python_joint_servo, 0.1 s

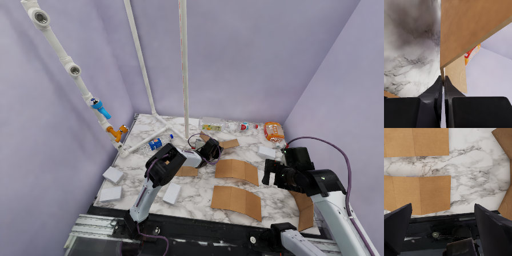R joints 10 52 62 -69 9 17, 185 -285 211, 52 -5 -85, -15 -99 -3, 89. L joints -42 127 76 20 -14 -105, 448 -89 70, 78 -38 -50, 49 -13 86, 3. Camera -130 58 851, 68 4 -73, 7 -100 2
right.servo_j([0.180, 0.905, 1.074, -1.197, 0.156, 0.293])
right.gripper.move(0.089)
left.servo_j([-0.728, 2.209, 1.325, 0.345, -0.245, -1.824])
left.gripper.move(0.003)

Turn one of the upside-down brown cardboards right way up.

left.servo_j([-0.732, 2.233, 1.291, 0.420, -0.209, -1.825])
left.gripper.move(0.000)
